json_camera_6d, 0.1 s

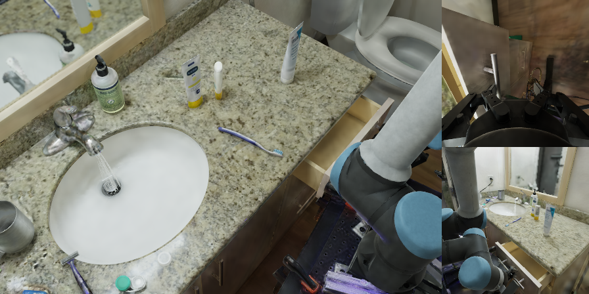R 476 12 1245, -49 32 81, 66 75 10, 85. Camera 921, 0 -57 -82
{"arm": {"position": [0.476, 0.012, 1.245], "rotation": [0.574, -0.583, 0.575, 0.658, 0.746, 0.100], "gripper": 0.085}}

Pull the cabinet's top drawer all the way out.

{"arm": {"position": [0.476, 0.013, 1.243], "rotation": [0.573, -0.581, 0.578, 0.656, 0.748, 0.101], "gripper": 0.085}}
